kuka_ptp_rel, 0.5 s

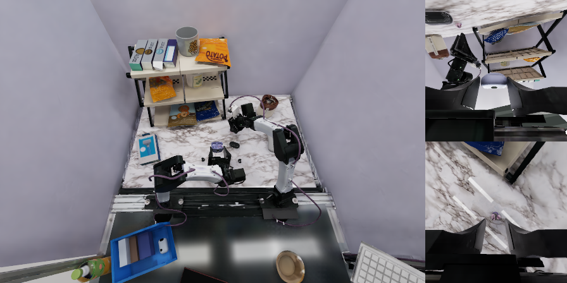R joints 19 116 78 -11 -19 -22, 459 -95 59, 48 52 -71, 74 -67 2, 47. L joints -78 105 65 -46 -67 103, 236 19 165, 91 17 -38, -12 98 15, 63. Camera -166 47 964, 49 0 -87, -1 -100 0

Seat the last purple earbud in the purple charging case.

R: PTP_REL {A1 0.24, A2 2.30, A3 0.05, A4 1.94, A5 -0.05, A6 -0.06}
R: GRIP(46.6)
L: GRIP(22.1)
